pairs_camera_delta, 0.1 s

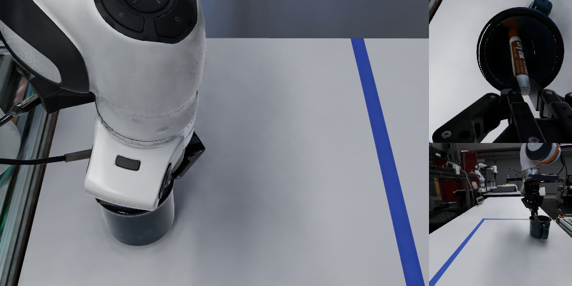R -81 61 666, -11 48 87, 85 -41 34, 18. Camera 662, 0 -63 -77

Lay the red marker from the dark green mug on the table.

position x=+1 y=-2 z=-6 rotation rx=-0.2 ry=-0.2 rz=+0.2 grip=-18
